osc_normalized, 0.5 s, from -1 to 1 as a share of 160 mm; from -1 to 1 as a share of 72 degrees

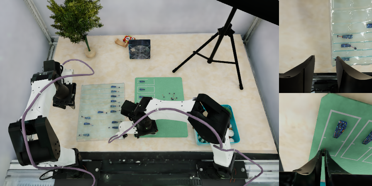R 164 -18 19, -6 1 -100, 97 25 -6, 5. L 258 352 112, 24 -1 -97, -1 -100 1, 40. Camera -155 16 959, 49 2 -87, 0 -100 -2

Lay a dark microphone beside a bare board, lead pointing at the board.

[0.002, 0.001, -0.002, -0.003, -0.003, 0.000, 1.00, 0.000, 0.000, 0.000, 0.000, 0.000, 0.000, 0.09]
